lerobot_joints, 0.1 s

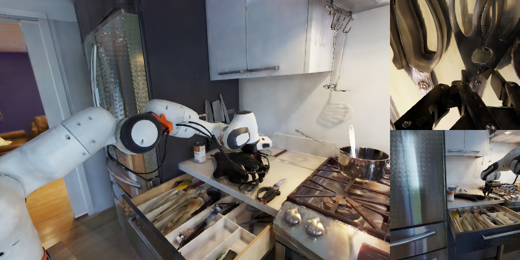R joints -10 64 -14 -52 15 130 -10, 811 -260 34, 23 -9 -97, 24 97 -3, 35. Camera 1 -564 506, 75 61 -25, 62 -78 -8
{"j1.pos": -10.2, "j2.pos": 64.0, "j3.pos": -14.0, "j4.pos": -52.3, "j5.pos": 15.0, "j6.pos": 129.8, "j7.pos": -10.4, "grip.pos": 40}

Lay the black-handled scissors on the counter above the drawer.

{"j1.pos": -11.9, "j2.pos": 68.7, "j3.pos": -12.7, "j4.pos": -46.1, "j5.pos": 16.0, "j6.pos": 128.6, "j7.pos": -10.6, "grip.pos": 0}
